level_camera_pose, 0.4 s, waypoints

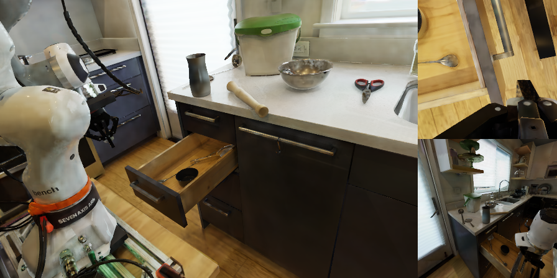R -404 422 761, 21 97 -9, -83 13 -55, 0. Camera 374, -7 51 86, 99 13 0
R399606440521597491417513445000

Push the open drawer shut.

R396633442524597491430511429000
